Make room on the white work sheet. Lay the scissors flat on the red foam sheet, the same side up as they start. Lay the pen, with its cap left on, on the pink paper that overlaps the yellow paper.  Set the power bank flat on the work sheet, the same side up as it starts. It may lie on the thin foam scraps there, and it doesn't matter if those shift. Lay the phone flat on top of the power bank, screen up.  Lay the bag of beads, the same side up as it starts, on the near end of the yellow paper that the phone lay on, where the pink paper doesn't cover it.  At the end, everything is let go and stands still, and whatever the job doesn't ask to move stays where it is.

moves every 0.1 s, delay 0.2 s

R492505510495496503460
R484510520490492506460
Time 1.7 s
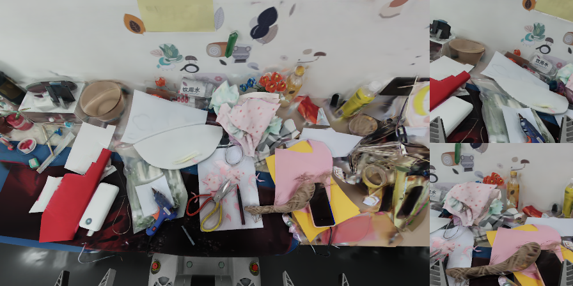C567 R561642231505536593600499496119e534603071 L430640233503536593595471508119e439599069

R479508527489490506460
R478508530488490506460
R486501522494494503465
R487501523494495501489e522537568
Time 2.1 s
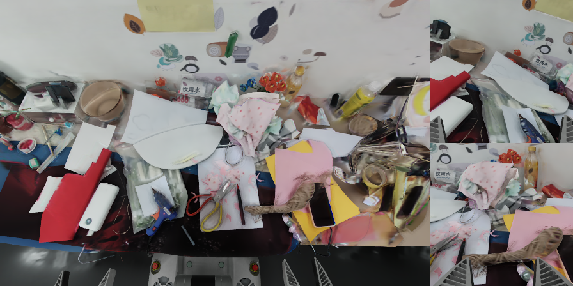C567 R554649238490552585599508507042e541624090 L430640233503536593595471508119e439599069

R483511524493493502500
R492505519494496500500
R498503512494498499500e571501538
R494510516490497498500e574497556
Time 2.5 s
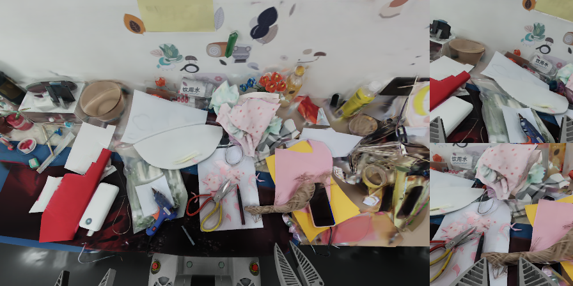C567 R547651247481557580598513514030e554637113 L430640233503536593595471508119e439599069

R490515525486496497500e570495576
R492515527487496497500e563491575
R491518531485497495500e560483580
R493520534485498494500e572465578
